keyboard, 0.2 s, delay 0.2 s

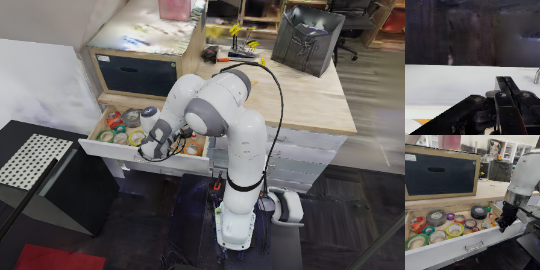R -219 984 660, -1 100 3, -99 -2 14, 0. Camera 973, 0 77 63, 100 0 0

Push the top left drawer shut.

> f5 w2
